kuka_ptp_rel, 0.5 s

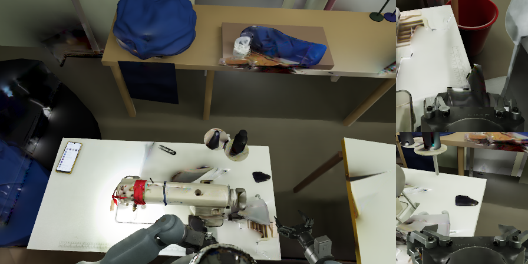R joints -118 71 70 136 26 -30 -31, 296 -325 129, 77 23 -59, 28 -96 -1, 103. L joints 58 -50 17 -128 22 38 67, 154 -40 12, -15 -57 -81, -97 25 0, 68. Camera 62 52 1199, 49 0 -87, 4 -100 2

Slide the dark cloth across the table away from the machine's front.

L: PTP_REL {A1 -0.58, A2 -0.22, A3 0.14, A4 0.36, A5 -0.15, A6 0.10, A7 0.63}
L: GRIP(62.3)
